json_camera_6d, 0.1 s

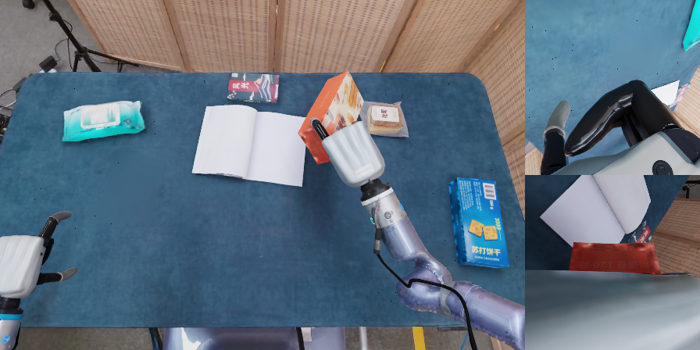R 132 -71 679, -42 -19 88, -54 -73 -42, 81, tips -32 77 132, -45 145 146, -40 75 88, -58 70 83, -71 71 70. L -396 140 681, 42 -12 90, 0 -99 -14, 105, tips 6 67 140, 16 161 144, 25 77 92, 37 78 76, 51 81 63. Camera 833, 1 -38 -93
{"right": {"position": [0.132, -0.071, 0.679], "rotation": [-0.724, 0.659, -0.205, -0.544, -0.728, -0.418], "gripper": 0.081, "thumb": [-0.032, 0.077, 0.132], "index": [-0.045, 0.145, 0.146], "middle": [-0.040, 0.075, 0.088], "ring": [-0.058, 0.070, 0.083], "little": [-0.071, 0.071, 0.070]}, "left": {"position": [-0.396, 0.140, 0.681], "rotation": [-0.907, -0.056, 0.417, -0.001, -0.991, -0.135], "gripper": 0.105, "thumb": [0.006, 0.067, 0.140], "index": [0.016, 0.161, 0.144], "middle": [0.025, 0.077, 0.092], "ring": [0.037, 0.078, 0.076], "little": [0.051, 0.081, 0.063]}}

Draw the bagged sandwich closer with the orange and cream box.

{"right": {"position": [0.144, -0.088, 0.679], "rotation": [-0.752, 0.617, -0.232, -0.495, -0.761, -0.419], "gripper": 0.036, "thumb": [-0.032, 0.076, 0.133], "index": [-0.045, 0.145, 0.146], "middle": [-0.040, 0.075, 0.088], "ring": [-0.058, 0.070, 0.083], "little": [-0.071, 0.071, 0.070]}, "left": {"position": [-0.396, 0.140, 0.681], "rotation": [-0.907, -0.056, 0.417, -0.001, -0.991, -0.135], "gripper": 0.105, "thumb": [0.006, 0.067, 0.140], "index": [0.016, 0.161, 0.144], "middle": [0.025, 0.077, 0.092], "ring": [0.037, 0.078, 0.076], "little": [0.051, 0.081, 0.063]}}
